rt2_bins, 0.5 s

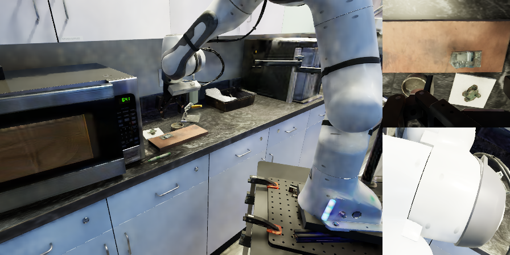R 592 -264 136, 13 -11 -99, 59 81 -1, 88. Camera 232 610 496, 26 -87 -41, -96 -28 -1

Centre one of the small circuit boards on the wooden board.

0 128 128 128 128 128 128 0
